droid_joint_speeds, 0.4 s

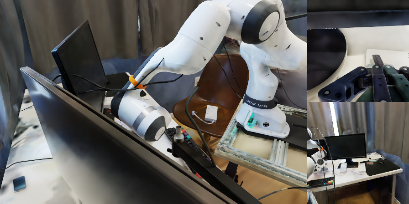R joints 72 49 -10 -98 156 151 22, 331 684 39, 23 83 -52, 97 -25 2, 0. Camera -25 877 588, 48 -71 -51, -83 -56 0

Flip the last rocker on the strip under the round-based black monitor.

[0.01, -0.36, -0.03, -0.47, 0.01, -0.11, -0.08, 0.99]
